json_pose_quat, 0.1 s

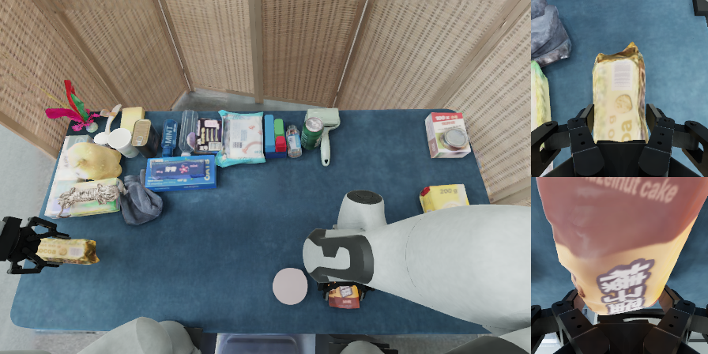R 173 -198 24, -57 -5 -82, 8 -100 0, 81. L 216 554 94, 1 -47 -88, -100 -2 0, 56. Camera 152 -11 852, 39 5 -92, 9 -100 -2
{"right": {"position": [0.173, -0.198, 0.024], "rotation": [0.012, 0.953, 0.041, -0.298], "gripper": 0.081}, "left": {"position": [0.216, 0.554, 0.094], "rotation": [0.170, 0.694, -0.678, 0.174], "gripper": 0.056}}

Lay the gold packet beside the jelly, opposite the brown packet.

{"right": {"position": [0.174, -0.199, 0.021], "rotation": [0.011, 0.953, 0.035, -0.302], "gripper": 0.085}, "left": {"position": [0.216, 0.551, 0.100], "rotation": [0.167, 0.694, -0.679, 0.173]}}
